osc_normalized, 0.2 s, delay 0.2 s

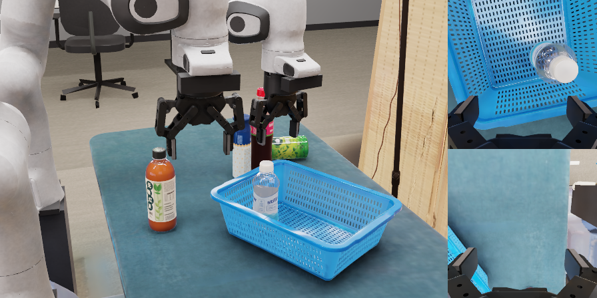R 328 -249 302, -1 2 -100, -100 -1 1, 85. L 555 1 211, -3 -1 -100, -93 -36 3, 85. Camera 153 -1136 684, 22 90 -38, 97 -24 0

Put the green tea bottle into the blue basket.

[0.000, 0.000, 0.000, 0.000, 0.000, 0.000, -1.00, 0.119, 0.126, -0.047, -0.007, 0.013, 0.122, -0.99]
